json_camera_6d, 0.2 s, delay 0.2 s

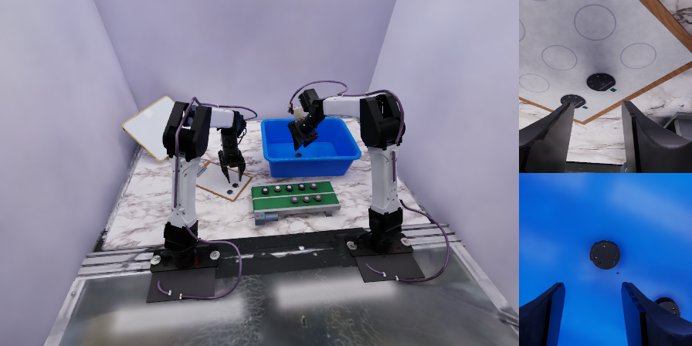R 176 -122 1058, -28 33 90, 86 -34 39, 46. L -100 18 963, -1 74 67, 96 -17 20, 39. Camera 710, 0 -73 -68
{"right": {"position": [0.176, -0.122, 1.058], "rotation": [-0.431, -0.882, 0.188, 0.858, -0.337, 0.387], "gripper": 0.046}, "left": {"position": [-0.100, 0.018, 0.963], "rotation": [-0.265, -0.650, 0.712, 0.964, -0.172, 0.202], "gripper": 0.039}}

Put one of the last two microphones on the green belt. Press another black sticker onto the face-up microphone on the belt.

{"right": {"position": [0.173, -0.122, 1.077], "rotation": [-0.413, -0.900, 0.141, 0.864, -0.338, 0.374], "gripper": 0.046}, "left": {"position": [-0.100, 0.018, 0.963], "rotation": [-0.265, -0.650, 0.712, 0.964, -0.172, 0.202], "gripper": 0.040}}
